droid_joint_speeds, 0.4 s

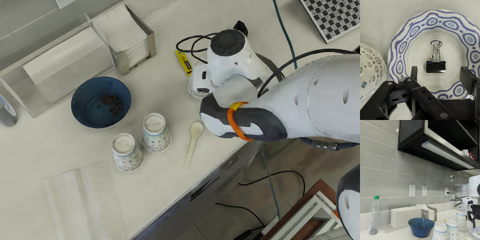R joints -19 -4 0 -147 -19 145 -91, 421 -173 54, -1 -21 -98, -100 3 0, 63. Camera 165 233 882, 34 -29 -89, -64 -77 0

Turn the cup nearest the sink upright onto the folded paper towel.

[0.17, -0.01, 0.46, 0.21, -0.52, -0.52, 0.73, 0.29]
